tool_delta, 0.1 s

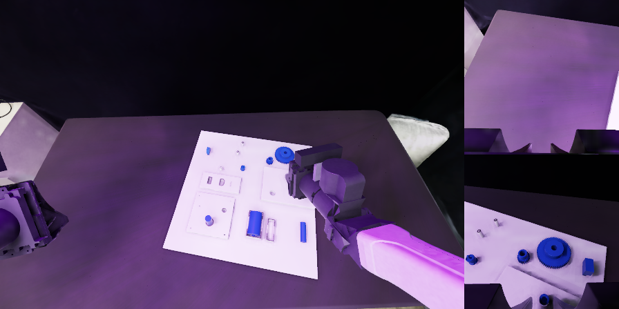R 171 511 237, -21 51 83, 97 0 24, 26. L -323 372 80, -15 75 64, 97 0 23, 24. Camera 554, 0 85 52, 100 0 0

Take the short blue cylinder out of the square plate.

R530500488499508500499 L500500500500500500501
